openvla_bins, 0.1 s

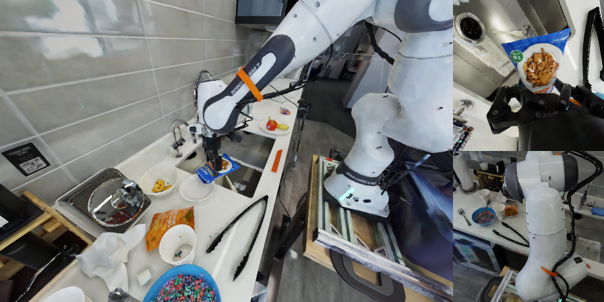R -59 82 632, -2 87 49, 41 45 -79, 83. Camera 524, 5 -79 -61

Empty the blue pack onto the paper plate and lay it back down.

127 127 127 132 132 124 238
